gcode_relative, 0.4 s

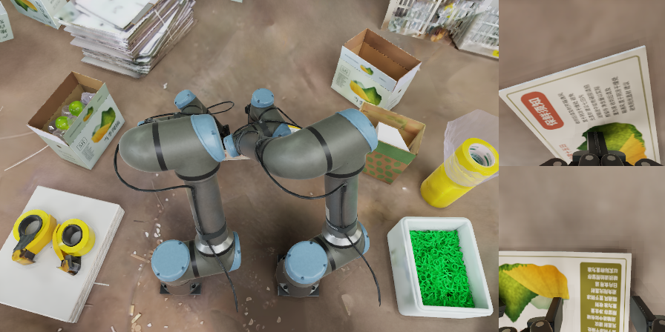R 518 -47 17, 0 7 -100, 9 -99 -7, 63. L 508 53 16, -13 -48 -87, 96 -26 1, 1. Camera -231 -43 1269, 46 1 -89, 1 -100 -1

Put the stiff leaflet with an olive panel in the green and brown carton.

T1 G91 G1 X-1.1 Y4.7 Z-5.3 A0.0 B0.0 C0.0 S63.8
T2 G91 G1 X-0.3 Y0.0 Z0.5 A0.0 B0.0 C0.0 S0.2
